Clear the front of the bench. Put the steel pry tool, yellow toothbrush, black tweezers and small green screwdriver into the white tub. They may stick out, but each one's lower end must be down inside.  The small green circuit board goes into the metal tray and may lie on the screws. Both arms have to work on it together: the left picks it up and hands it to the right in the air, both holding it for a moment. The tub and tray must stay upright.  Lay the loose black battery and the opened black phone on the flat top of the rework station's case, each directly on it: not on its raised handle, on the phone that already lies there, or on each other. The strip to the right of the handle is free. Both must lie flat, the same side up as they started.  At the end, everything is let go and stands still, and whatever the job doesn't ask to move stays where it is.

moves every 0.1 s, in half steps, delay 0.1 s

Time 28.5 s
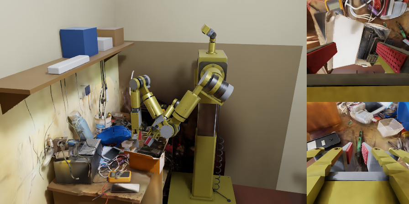C520 R491726655445566448433502574023e584679762 L481688587503600498514502599085e521658571

R500504500
R500504500
R500504500
R500504500
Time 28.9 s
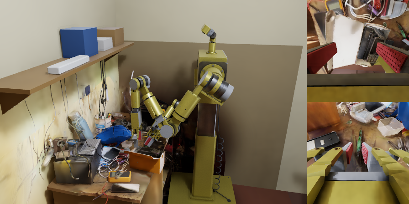C520 R491726655445565448433502574023e584679762 L481688587503600498514502599085e521658571

hold
hold
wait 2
R500504500
R500508502
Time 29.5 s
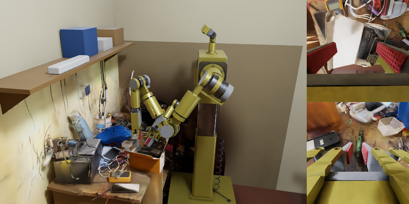C520 R491727655445565448433502574023e584679762 L481688587503600498514502599085e521658571

R502508500
R502504498
R503502495500500500495
R505500493500500500495
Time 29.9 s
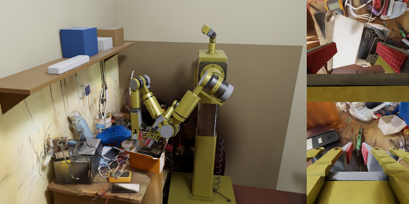C520 R491728655445565448433502574022e584679762 L481688587503600498514502599085e521658571

R507500491500500500494
R508500489
R509502491
R507502493
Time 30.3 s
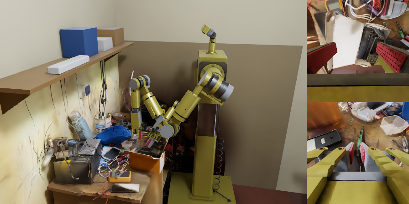C520 R492728653445565448433502574015e585679761 L481688587503600498514502599085e521658571

R503504495
R502506498
R502506500
R500504500
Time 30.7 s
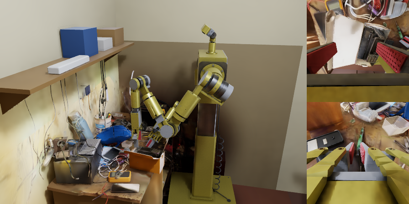C520 R493728652444565448433502574015e586679760 L481688587503600498514502599085e521658571

R500502500500500500495
R500502500500500500495
R500502500500500498495
R500502502500500498495
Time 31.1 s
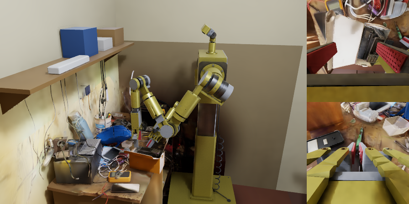C520 R493728651444565448433502574009e586679760 L481688587503600498514502599085e521658571

R500500500500500500495
R500502500500500500495
R500502500500500500495
R500500500500500500495
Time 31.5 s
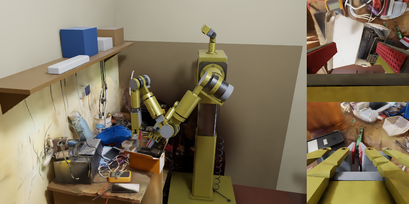C520 R493728651445565448433502574008e586679760 L481688587503600498514502599085e521658571

R500494500500500500506
R500488500
R500480500
R500472500
